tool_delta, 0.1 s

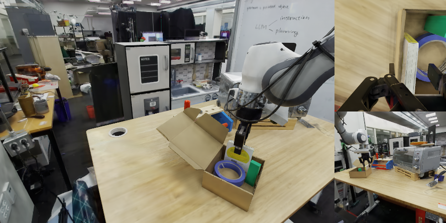R 261 380 481, -1 100 -3, -57 -3 -82, 50. Camera 475, 0 44 90, 100 0 0

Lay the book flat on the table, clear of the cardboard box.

R502497501504499501499
